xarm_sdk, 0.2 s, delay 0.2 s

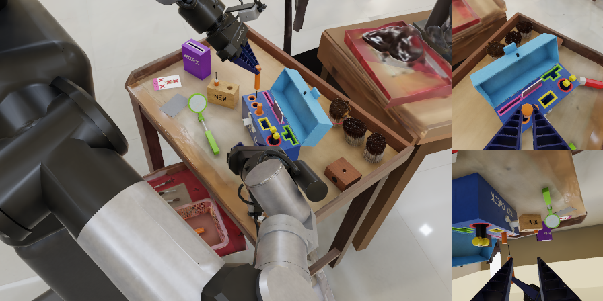R 366 -128 157, 40 70 -59, -83 55 10, 32. L 510 7 212, 38 -66 -64, -84 -54 5, 14. Camera -23 -537 853, 39 48 -79, 78 -63 0
right.set_servo_cartesian([365.8, -128.3, 156.8, 170.0, 53.0, -131.8])
right.set_gripper_position(260)
left.set_servo_cartesian([510.3, 6.9, 212.5, 175.6, -49.8, -54.1])
left.set_gripper_position(111)

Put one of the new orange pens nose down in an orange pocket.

right.set_servo_cartesian([365.9, -128.4, 156.9, 170.1, 53.1, -131.9])
right.set_gripper_position(268)
left.set_servo_cartesian([513.3, 10.1, 187.7, 179.8, -50.0, -58.8])
left.set_gripper_position(0)
